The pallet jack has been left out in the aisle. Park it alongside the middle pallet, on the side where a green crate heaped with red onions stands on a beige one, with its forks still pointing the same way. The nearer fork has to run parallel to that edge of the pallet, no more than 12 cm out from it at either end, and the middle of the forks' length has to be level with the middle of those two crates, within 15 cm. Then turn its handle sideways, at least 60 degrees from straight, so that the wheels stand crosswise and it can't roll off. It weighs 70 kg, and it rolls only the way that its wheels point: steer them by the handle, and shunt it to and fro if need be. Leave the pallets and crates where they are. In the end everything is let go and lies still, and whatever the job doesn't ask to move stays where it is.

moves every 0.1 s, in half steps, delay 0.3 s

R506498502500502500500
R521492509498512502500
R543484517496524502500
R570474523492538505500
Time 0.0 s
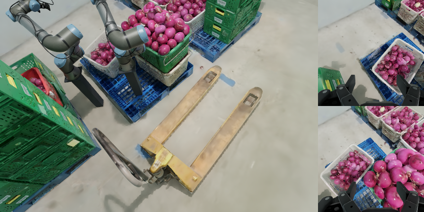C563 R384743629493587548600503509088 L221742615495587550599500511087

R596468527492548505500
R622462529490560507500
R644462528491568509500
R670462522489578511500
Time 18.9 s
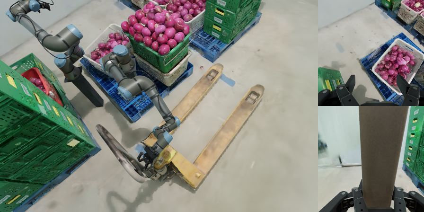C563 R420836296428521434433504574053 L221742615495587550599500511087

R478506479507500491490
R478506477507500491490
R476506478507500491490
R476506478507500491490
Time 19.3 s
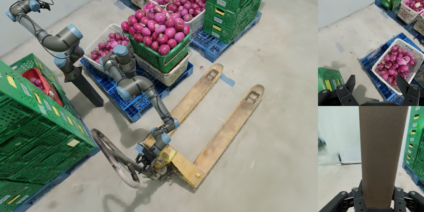C563 R417837294429525435433504574053 L221742615495587550599500511087

R478506479505500492490
R476508478507500491490
R478508477505500492490
R476510478507500491490
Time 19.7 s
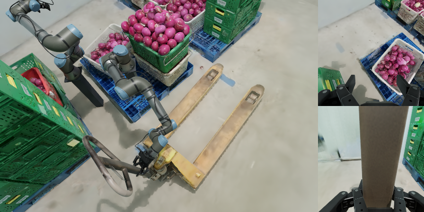C563 R413838290430532436434504575053 L221742615495587550599500511087

R476510478505498492490
R476510480507498491490
R476510480507500491490
R486510475506496494490
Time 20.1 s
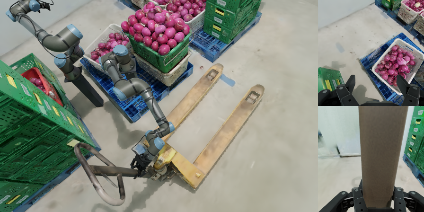C563 R409840286432538438434504575054 L221742615495587550599500511087

R494508470504492496490
R504506466504486496490
R506506468506486496490
R504508466506486496490
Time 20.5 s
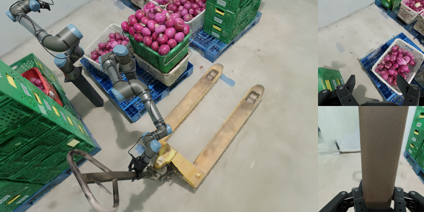C563 R406842282435544438432504574053 L221742615495587550599500511087

R502504478502490496490
R511498489498490500490
R522494498496490502490
R532490498494486504490
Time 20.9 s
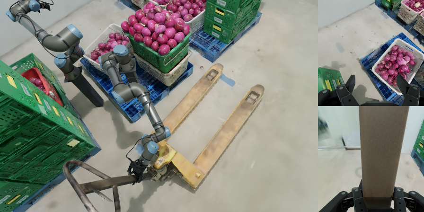C563 R406843276442547434426503568054 L221742615495587550599500511087

R538490499494486504490
R530492500494488502490
R523492510496494504490
R519492519494500504490
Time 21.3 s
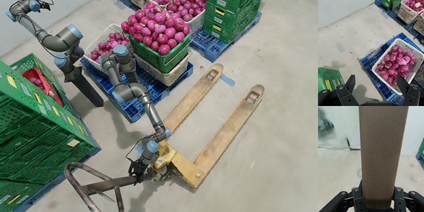C563 R410842275445545429422504563054 L221742615495587550599500511087

R520490527492502507490
R518490527492502507490
R518490529492500507490
R516492527492502507490
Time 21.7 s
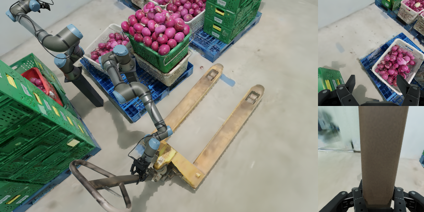C563 R414841277446540426420504560054 L221742615495587550599500511087

R516492527492502507490
R514494525492502507490
R516494527492500507490
R516494525492500507490
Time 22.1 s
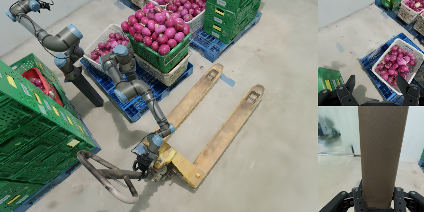C563 R417839282444534424420504560053 L221742615495587550599500511087

R516494527492502507490
R516494525492502507490
R516494527490502507490
R516496525490500507490
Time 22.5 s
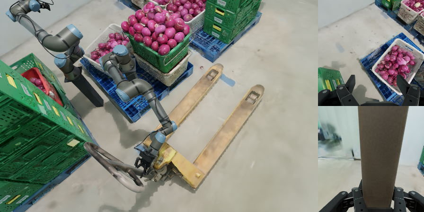C563 R420837286443528423420504560053 L221742615495587550599500511087

R514496521492500505490
R511498515494500504490
R507500512
R505500510
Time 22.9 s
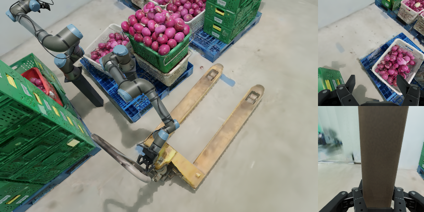C563 R423836291442522422421504561054 L221742615495587550599500511087

R503502508
R502502506
R504502506
R506502506
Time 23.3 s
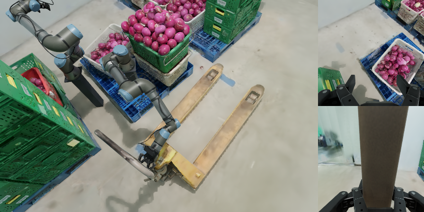C563 R425836293441519421420504560053 L221742615495587550599500511087

R506502504
R506502504
R508502505
R509502507
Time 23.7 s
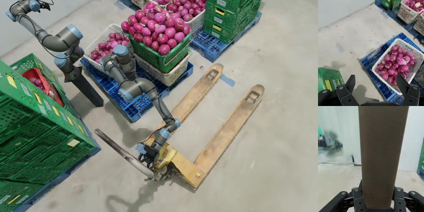C563 R425836294441519422421504561053 L221742615495587550599500511087

R511502507
R511502507
R511502507
R511502507
